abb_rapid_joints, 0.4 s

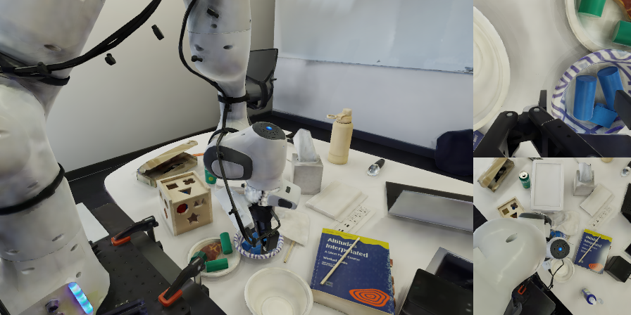R joints -16 35 8 -141 46 177 -37, 422 -84 83, 5 12 -99, 33 93 13, 70. Camera -21 -459 622, 63 64 -44, 70 -71 -2
MoveAbsJ [-15.9,35.2,7.9,-140.7,46.4,176.8,-37.1], vmax, fine, tool0;
g_MoveTo 70.4;

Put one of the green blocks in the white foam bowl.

MoveAbsJ [-28.4,41.0,32.7,-145.7,59.2,194.8,-31.4], vmax, fine, tool0;
g_MoveTo 71.4;
